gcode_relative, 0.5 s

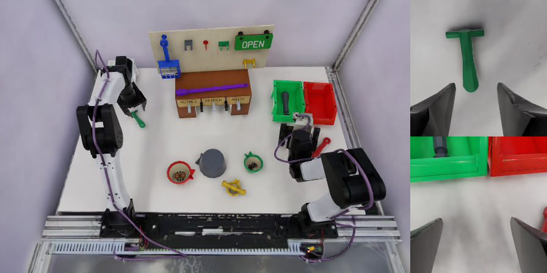R 347 -322 43, 88 -29 -37, -25 -96 15, 84. L 456 328 66, 20 11 -97, 59 -81 3, 50. Camera -166 14 957, 49 3 -87, 1 -100 -3

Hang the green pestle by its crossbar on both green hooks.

T2 G91 G1 X0.1 Y0.3 Z-10.0 A0.1 B0.0 C0.1 S49.0
